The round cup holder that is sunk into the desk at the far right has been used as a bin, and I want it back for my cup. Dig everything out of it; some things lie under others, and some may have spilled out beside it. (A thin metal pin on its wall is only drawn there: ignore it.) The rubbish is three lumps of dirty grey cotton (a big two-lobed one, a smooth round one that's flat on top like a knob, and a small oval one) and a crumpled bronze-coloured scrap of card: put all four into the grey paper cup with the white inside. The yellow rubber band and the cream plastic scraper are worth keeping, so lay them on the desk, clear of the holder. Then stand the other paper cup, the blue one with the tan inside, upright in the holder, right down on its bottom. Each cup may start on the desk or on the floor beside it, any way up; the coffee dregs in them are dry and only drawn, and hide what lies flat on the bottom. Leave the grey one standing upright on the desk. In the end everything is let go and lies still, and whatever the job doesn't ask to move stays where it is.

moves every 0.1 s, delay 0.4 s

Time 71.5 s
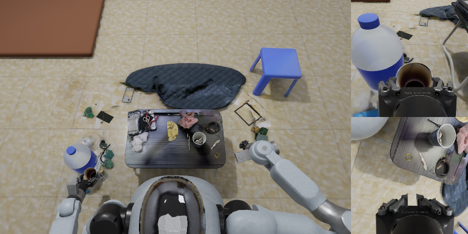C564 R585786342500594535465467588019e636699244 L373830324501572569600500499074e391728196

L543457517501511500500
L549464519501511500500
L552470519501510500500
L555476521501510500500
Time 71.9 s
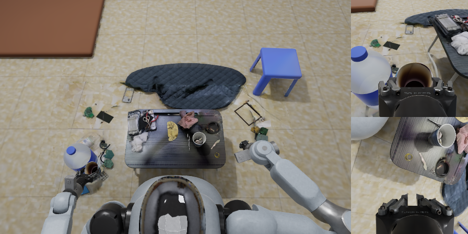C564 R585786342500594535465467588019e636699244 L384810328510572568599500485074e389720194

L557481522501510499500e476498527
L559487522501510499500e471498535
L559492520500509500500
L560495520500509500500
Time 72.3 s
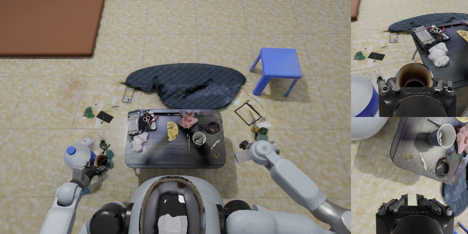C564 R585786342500594535465467588019e636699244 L403799335519572566596501472074e384718199

L560495521501509499500e468497559
L559496521501509499500e466487572
L559497519500510500500
L558497519500510500500
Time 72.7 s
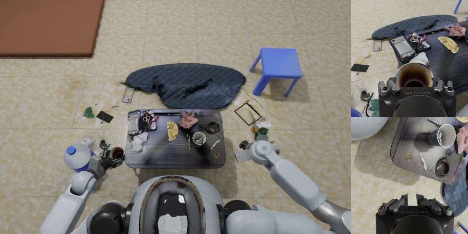C564 R585786342500594535465467588019e636699244 L426795344526572564592501461074e373718215

L557496520501509500500e505539551
L558496522500509500500e519559542
L559494523501509499500
L557493525502508499500
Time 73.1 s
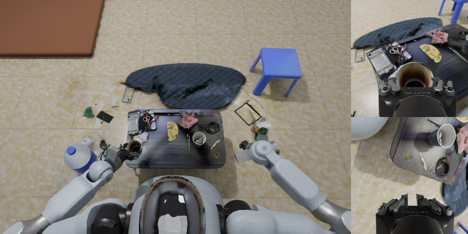C564 R585786342500594535465467588019e636699244 L448794353534572561587500450074e365721239

L556496523501508500500e510504574
L556497522500509501500e514498575
L555497523501509501500
L554497523501508500500
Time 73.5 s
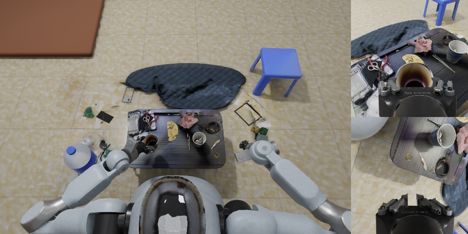C564 R585786342500594535465467588019e636699244 L471793361542571556581500441074e370736261

L554498522500508500500e528495561
L553498524500508501500e531490560
L552497525501508501500
L552498524501508501500
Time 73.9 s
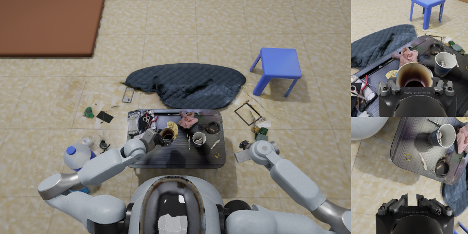C564 R585786342500594535465467588019e636699244 L494792369548571551573500431074e378738287

L552499523500507501500e540489546
L552498524500507501500
L553497525501508500500
L551503525501508500500
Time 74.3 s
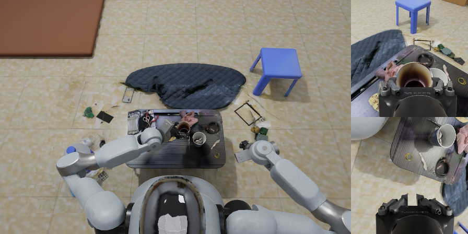C564 R585786342500594535465467588019e636699244 L517791377554571545564500423074e392736309

L550508525500507501500e546483532
L545521524500505501500e547485527
L540531523501503501500
L529546518
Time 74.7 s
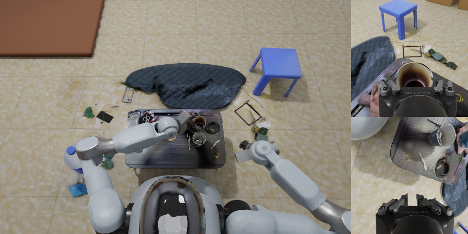C564 R585786342500594535465467588019e636699244 L539790386559571538554500416074e410733324

L523551514
L513545509e527506502
L507534507e520501502
L503516505
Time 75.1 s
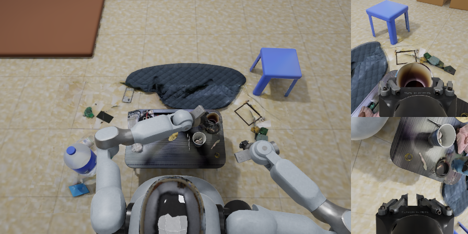C564 R585786342500594535465467588019e636699244 L557800393562571535548501413074e427731332

L500505503
hold
hold
hold
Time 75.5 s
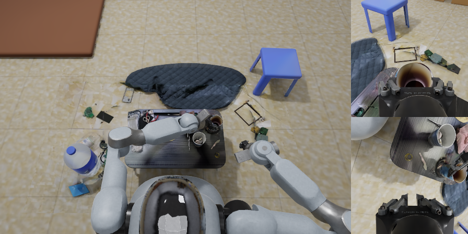C564 R585786342500594535465467588019e636699244 L562814396561572535549500413074e436733333

L500503501
L500505501
L499507500
L500505499
L500505500e502495503
L500506500e502494503
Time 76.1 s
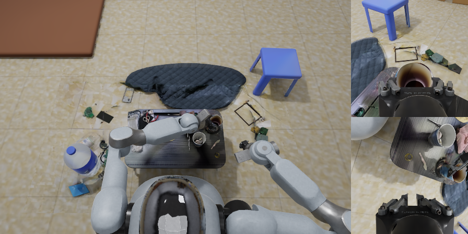C564 R585786342500594535465467588019e636699244 L561815396561572535549500413074e436733333

L498506501
L498505501
L500504500
L500506500
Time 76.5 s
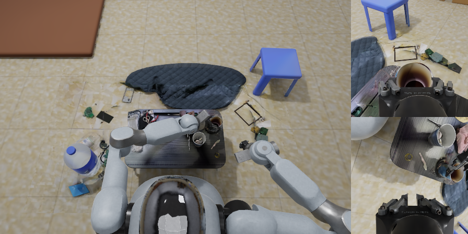C564 R585786342500594535465467588019e636699244 L562817396561571535549500413074e437733333

L500507500
L499506500
L500505500
L500505499
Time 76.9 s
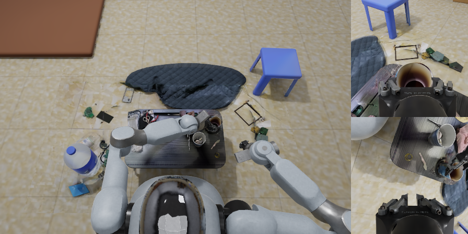C564 R585786342500594535465467588019e636699244 L561818396561571535549500413074e438733333

L500505499
L500506500
L500506500
L500505500
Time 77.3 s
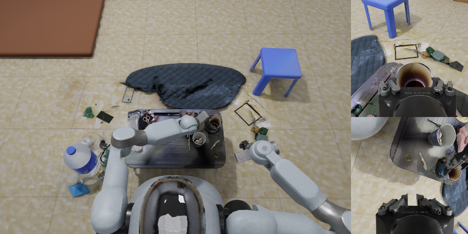C564 R585786342500594535465467588019e636699244 L561820396561572535549500413074e438734333

L500505499
L500505500
L500505500
L500500500
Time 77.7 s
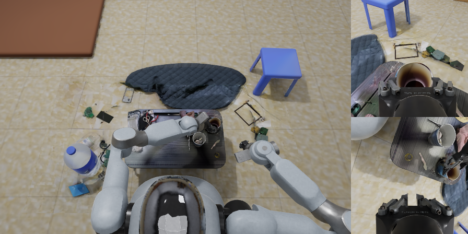C564 R585786342500594535465467588019e636699244 L561823396561572535549500413074e439735332

L500500500
hold
hold
hold
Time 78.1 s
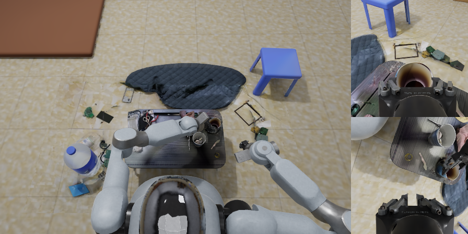C564 R585786342500594535465467588019e636699244 L561823396561571535549500413074e439735332

L500500500500500500523
L500500500500500500523
L500500500500500500518
L500500500500500500506
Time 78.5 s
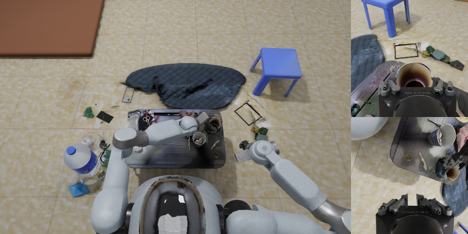C564 R585786342500594535465467588019e636699244 L561823396561571535549501413074e439735332

hold
hold
hold
L496492498
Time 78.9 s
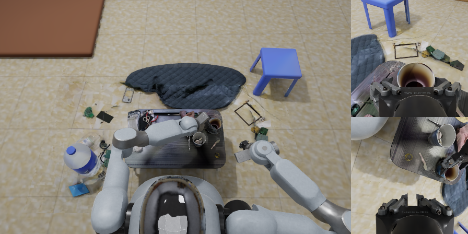C564 R585786342500594535465467588019e636699244 L561823396561571535549501413096e439735332

L492484496
L486468493
L483459489
L484452488
L486452487
L490461490
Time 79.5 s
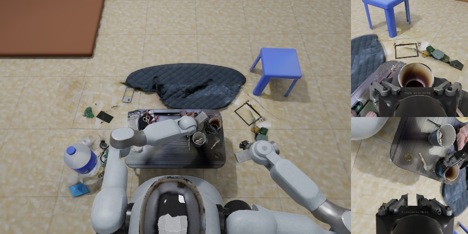C564 R585786342500594535465467588019e636699244 L558818395560572535550501413096e434732333

L493470493
L497485496e493485503
L499494499e497488504
hold
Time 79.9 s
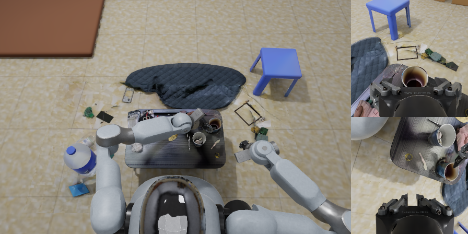C564 R585786342500594535465467588019e636699244 L551801391560572535550501413096e423726333

hold
hold
hold
hold
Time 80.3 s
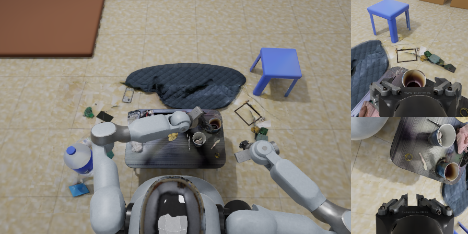C564 R585786342500594535465467588019e636699244 L550797390561572535549501413096e421722334

hold
hold
hold
hold
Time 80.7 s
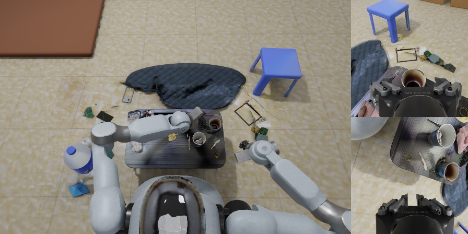C564 R585786342500594535465467588019e636699244 L551797390561571535549501413096e421722334

hold
hold
hold
hold
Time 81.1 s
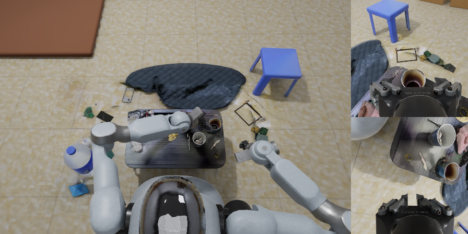C564 R585786342500594535465467588019e636699244 L550797390561571535549501413096e421722334

hold
hold
hold
hold
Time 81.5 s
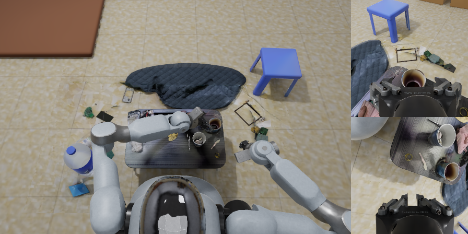C564 R585786342500594535465467588019e636699244 L550797390561571535549501413096e421722334

done
